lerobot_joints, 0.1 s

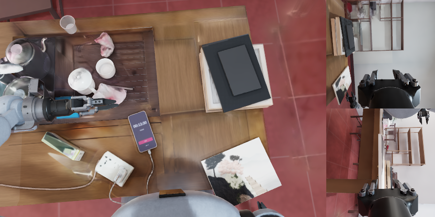R joints -128 80 57 75 -109 30 84, 10 -343 25, 95 32 -5, 4 3 100, 43. L joints 103 30 -32 -102 -132 41 74, 364 142 360, 0 -100 1, 0 1 100, 43. Camera 166 15 1139, 22 -2 -98, -8 -100 0
{"right_j1.pos": -128.1, "right_j2.pos": 80.4, "right_j3.pos": 56.5, "right_j4.pos": 74.9, "right_j5.pos": -108.6, "right_j6.pos": 29.5, "right_j7.pos": 84.4, "right_grip.pos": 48, "left_j1.pos": 103.1, "left_j2.pos": 30.3, "left_j3.pos": -31.8, "left_j4.pos": -101.9, "left_j5.pos": -131.7, "left_j6.pos": 41.0, "left_j7.pos": 73.6, "left_grip.pos": 48}

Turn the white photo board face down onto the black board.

{"right_j1.pos": -126.4, "right_j2.pos": 80.6, "right_j3.pos": 56.0, "right_j4.pos": 72.2, "right_j5.pos": -109.3, "right_j6.pos": 29.4, "right_j7.pos": 86.1, "right_grip.pos": 49, "left_j1.pos": 103.1, "left_j2.pos": 30.3, "left_j3.pos": -31.8, "left_j4.pos": -101.9, "left_j5.pos": -131.7, "left_j6.pos": 41.0, "left_j7.pos": 73.6, "left_grip.pos": 49}
